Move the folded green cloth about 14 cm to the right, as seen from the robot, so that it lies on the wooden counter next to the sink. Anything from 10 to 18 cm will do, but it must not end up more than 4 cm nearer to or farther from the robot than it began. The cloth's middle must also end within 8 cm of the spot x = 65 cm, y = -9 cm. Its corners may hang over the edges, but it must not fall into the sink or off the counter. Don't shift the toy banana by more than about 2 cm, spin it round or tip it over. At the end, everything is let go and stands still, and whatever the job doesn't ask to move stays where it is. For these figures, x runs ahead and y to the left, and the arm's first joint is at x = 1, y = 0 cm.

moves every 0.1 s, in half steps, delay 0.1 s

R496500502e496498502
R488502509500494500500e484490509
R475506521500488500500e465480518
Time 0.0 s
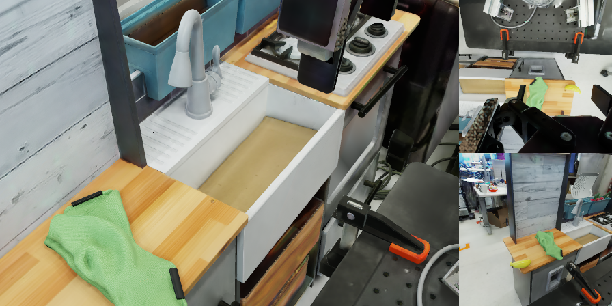C542 R517553329498600504445502416084e617461263

R456510534500478498500e439468531
R436516551500470498500e410456547
R419528566500464496500e383448564
R406542579498458496500e358448581
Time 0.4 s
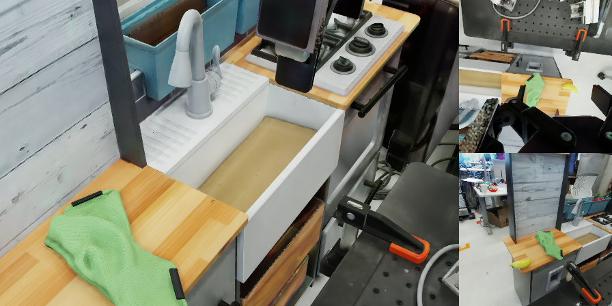C542 R512554333497600505455503411084e611458266

R392560587496452496500e339454600
R383578596494446498500e326464619
R375598598490444500500e318480635
R371618601490442500500e317502651
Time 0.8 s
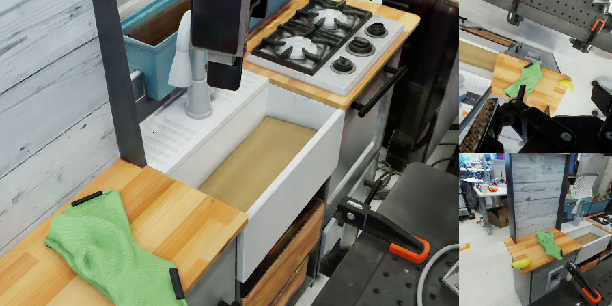C542 R499562344497600505478504403084e592452278

R371636601488440505500e320524663
R373654598488440507500e328548669
R383670596489442511500e340570672
R390680592489444513500e356592671
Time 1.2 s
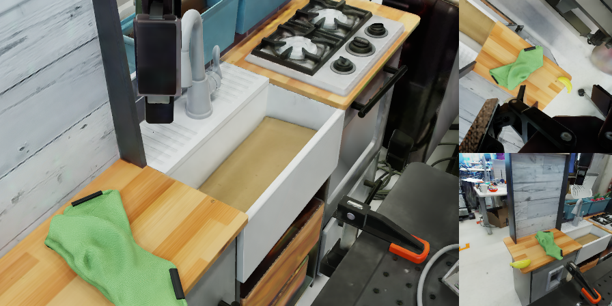C542 R483582357495600499508500400084e569454299

R400686581489448517500e376608666
R409686571489452519500e396622657
R421682560491456520500e415630644
R432672551493462520500e432630628
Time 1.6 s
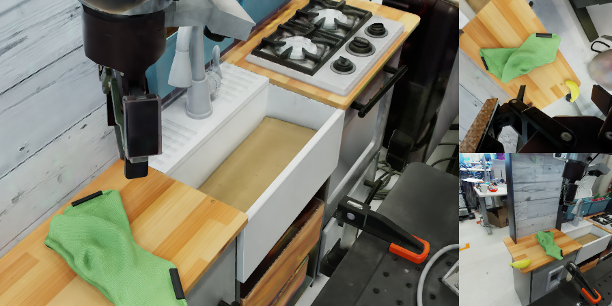C542 R472609368491599493535496406084e551468321

R442656543493466520500e449626611
R452638534495472520500e463618592
R459614528497478518500e476602573
R465586524499484516500e485582555
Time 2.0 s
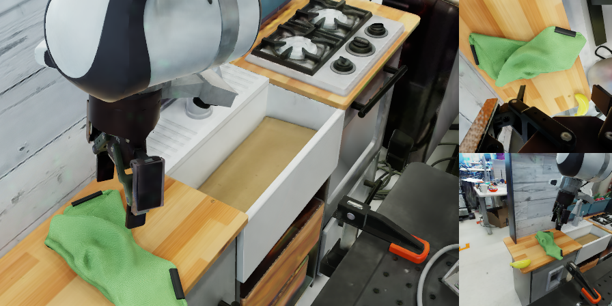C542 R467634372485598487550497414084e543485336

R471554517499490512500e492556536
R475524515500494510500e497532522
R479504511500496508500
R482494509500498506500
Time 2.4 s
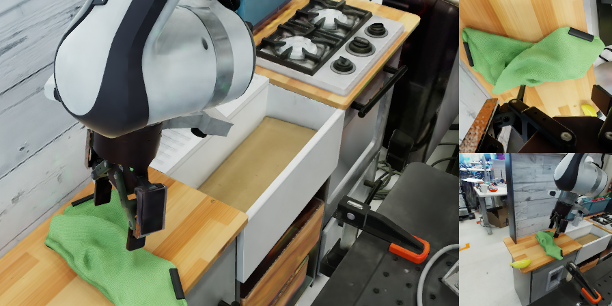C542 R465644374482597486555498417084e541494342

R488492509
R490494506
R492496506
R494496504
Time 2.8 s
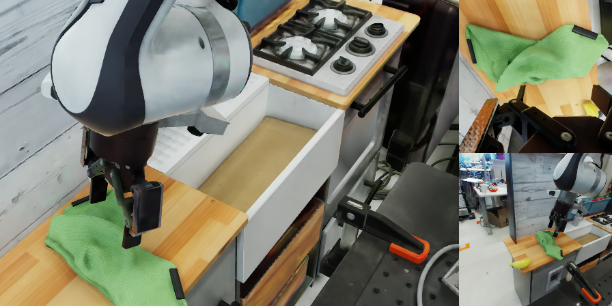C542 R464643374481597486556499417084e541494343

R496498502
hold
hold
hold
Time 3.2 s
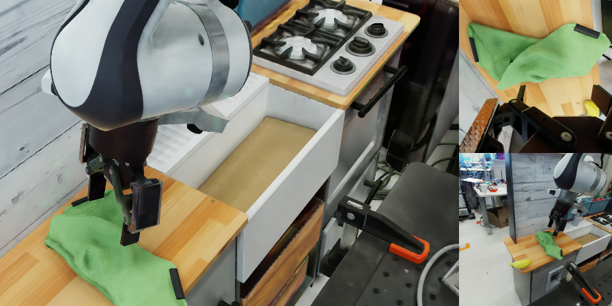C542 R464643375480597486556499417084e541494343

hold
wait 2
R498530500500502500483
R496560500500502500483
R494576498500504500485
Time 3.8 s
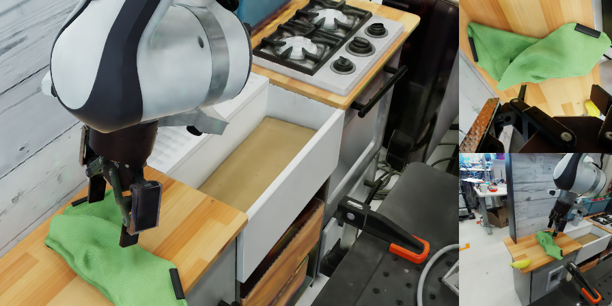C542 R463644375480597486556499417078e541495343

R492592498500504500495
R488598501
R488574505
R490564506
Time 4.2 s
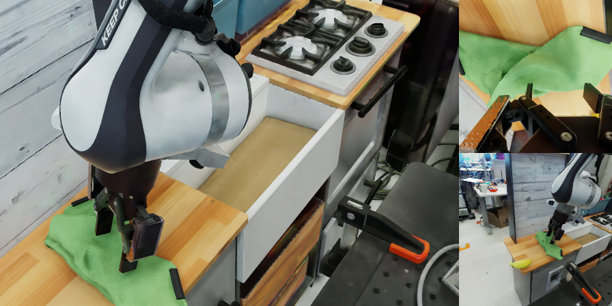C542 R463656373478596485554498416067e539504347

R492558508
R494550508506500498500
R496548508506498496500
R500536506506504496500
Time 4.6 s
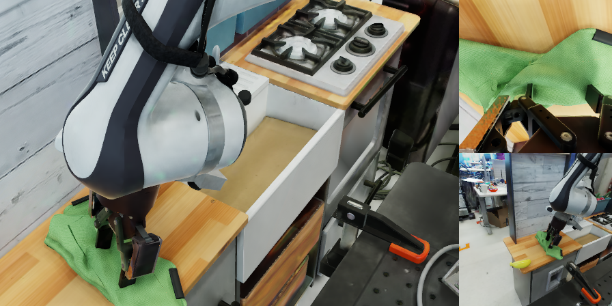C542 R462663374477596485553499415068e537511348

R504534504504512496500
R508530506504526494500
R514528507504540494500
R523528513502548494500
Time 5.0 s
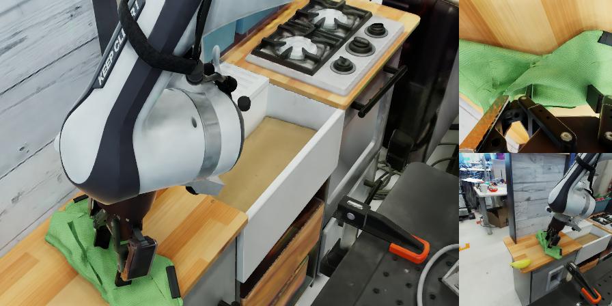C542 R460664374476596487547500412068e536512348

R535528516502552492500
R547528528502556492500
R560528535502558490500
R572528544502556490500
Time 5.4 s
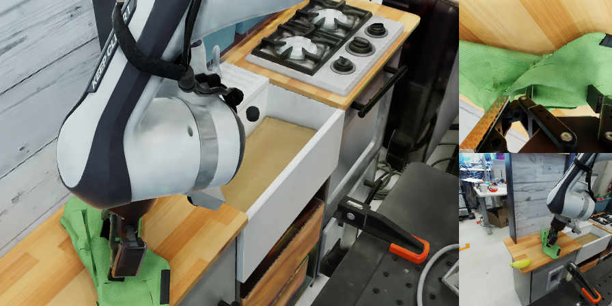C542 R460664378472596493523500403068e535513347

R583528550502554490500
R591528556499546488500
R595528555499540488500
R584528538497528488500
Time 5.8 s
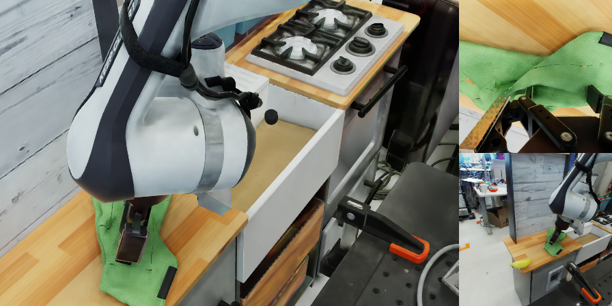C542 R465664386471596501499500400068e535513347

R580528536498516490500
R576528532498510490500
R574528530498506490500
R569528527498504490500
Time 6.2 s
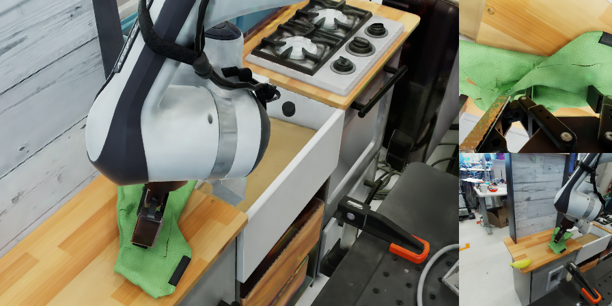C542 R471664392472596503490500401068e537512349

R563528521498502490500
R559528515498498490500
R555528513498498490500
R551528510498496492500
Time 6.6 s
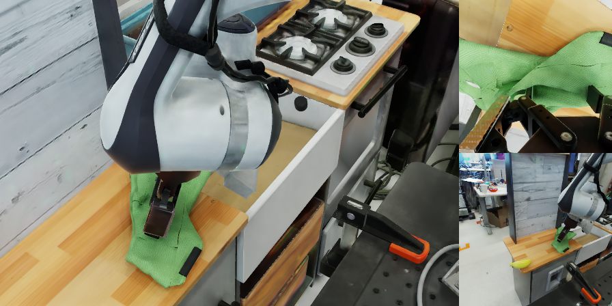C542 R474664396472596504487500401068e539512351

R549526510498496492500
R549522510496496492500
R546520508496496492500
R542522504496496492500
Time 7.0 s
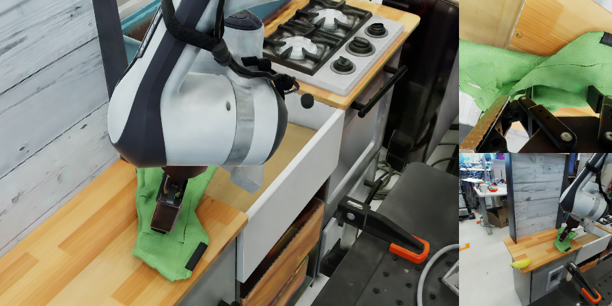C542 R476664398472596505487501401068e541512351

R538522498496494492500
R534522494496494492500
R532522492496494492500
R532520492496494492500
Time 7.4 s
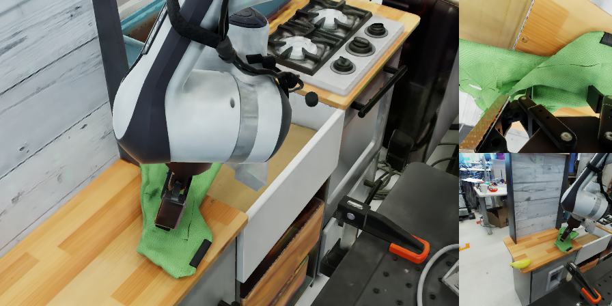C542 R478664399472596505486501401068e541512352

R532520492496494492500
R530520493496494492500
R530520493496494492500
R530520493496494492500
R530520493496494492500
R530520493496494492500
R530520493496494492500
R530520493496494492500
R530488493496494492516
R530456491496494492516
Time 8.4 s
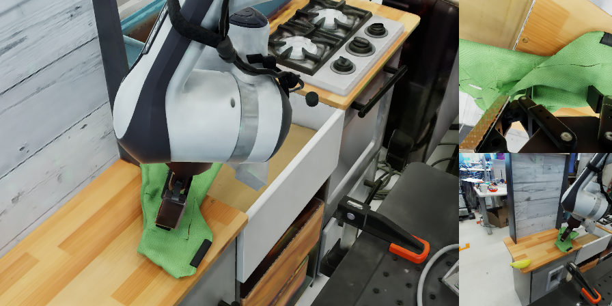C542 R478664400472596505487501401069e542512352

R535412484496494492515
R537368474496494492506
R546342454494496492500
R546374452494496492500
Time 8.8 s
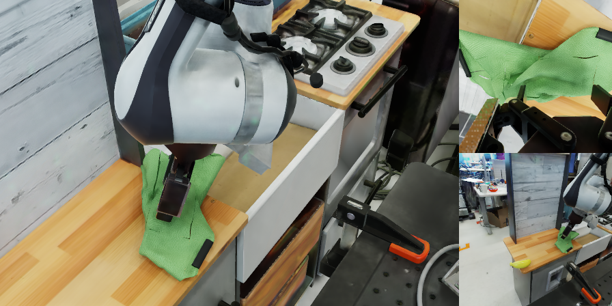C542 R479655401472596505488502401084e543505350

R557376437494500492500
R551416443492502492500
R542446452492502494500
R530468464492502494500
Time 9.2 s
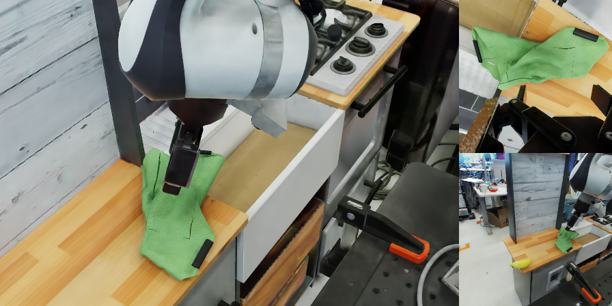C542 R483640397473596505490503401084e546491345

R523480473494502496500
R517486477494502496500
R515486479494502496500
R511484483494502496500
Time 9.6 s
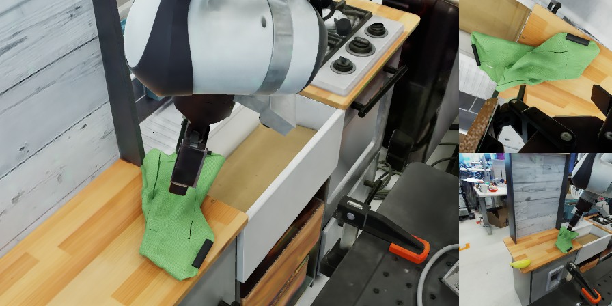C542 R485639394474597504490501401084e548488343

R508486492
R506490498
R504498502
R504504502
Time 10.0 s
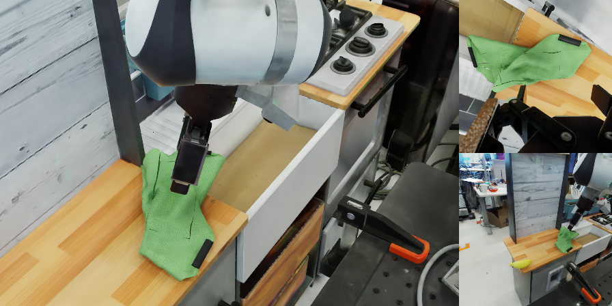C542 R486637392475597502489499401084e548486342

R502506502
R498506502
R496504502
R496504502
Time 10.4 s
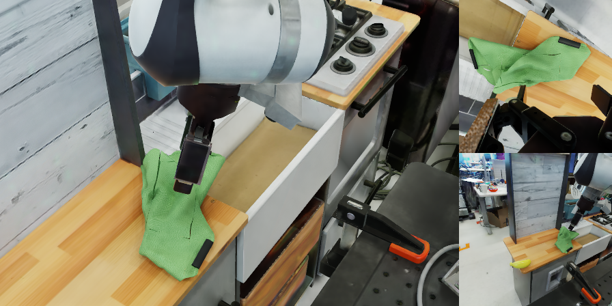C542 R486637393476597502489499401084e549485342

R496504502
R496504502
R496504502
R496504502
R496504502
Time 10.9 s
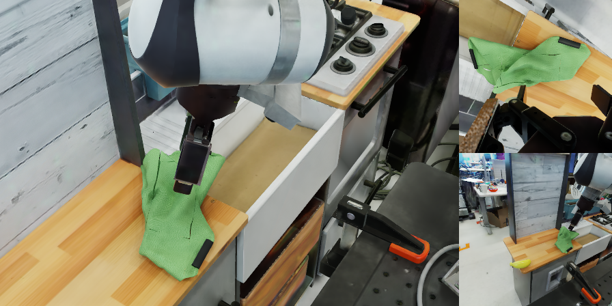C542 R486637392476597502489499401084e548485342

R496504504
R496504504
R496502504
R496502504
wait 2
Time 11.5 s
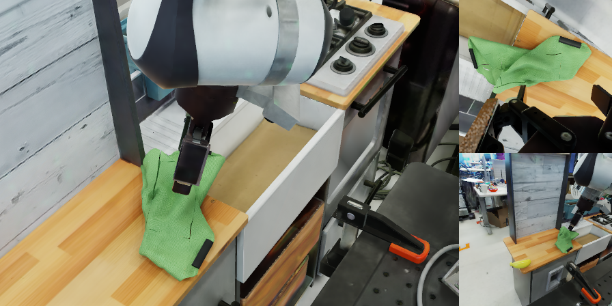C542 R486637393476597502489499401084e548486342

hold
hold
hold
hold
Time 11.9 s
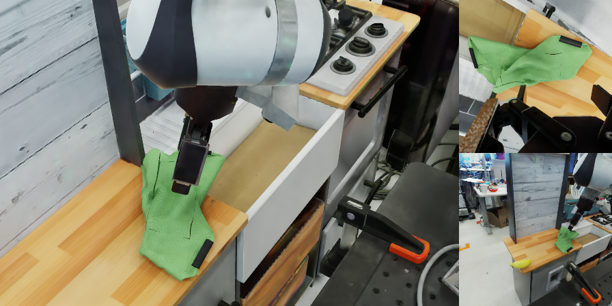C542 R486637393476597502489499401084e548486342

hold
hold
hold
hold
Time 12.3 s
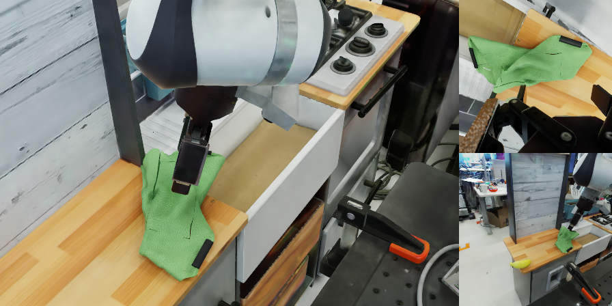C542 R486637393476597502489499401084e548486342

done
